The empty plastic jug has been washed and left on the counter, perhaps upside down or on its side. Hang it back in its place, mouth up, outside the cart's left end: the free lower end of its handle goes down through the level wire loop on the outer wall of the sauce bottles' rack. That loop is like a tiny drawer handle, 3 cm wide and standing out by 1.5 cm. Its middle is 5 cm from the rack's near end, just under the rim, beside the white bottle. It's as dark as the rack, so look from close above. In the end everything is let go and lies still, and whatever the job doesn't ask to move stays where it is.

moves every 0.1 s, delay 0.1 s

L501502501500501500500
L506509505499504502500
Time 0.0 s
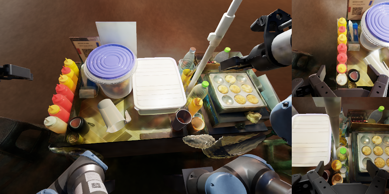C560 R581589334496588547599499510088 L402588316493587548599502510087

L513520511498509504500
L522532516497513507500
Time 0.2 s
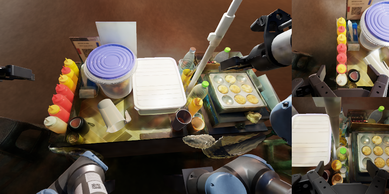C560 R581589334496588547599499510088 L404590318494588548600504506087

L530541520497517509500
L540549521497521511500
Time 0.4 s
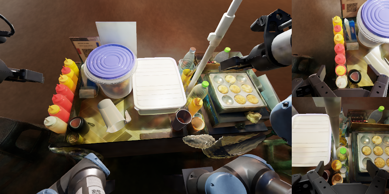C560 R581589334496588547599499510088 L410599322494588546599511492087

L550555520497523512500
L560559516497525513500
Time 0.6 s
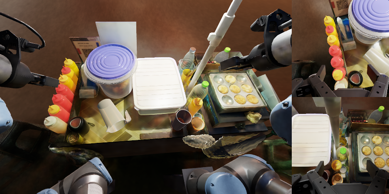C560 R581589334496588547599499510088 L417607325494589546597517481087

L568561510499526514500
L574561501500528514500
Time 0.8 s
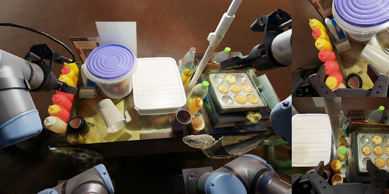C560 R581589334496588547599499510088 L429618328493589546591524466087

L576560491502527514500
L575556481503527514500
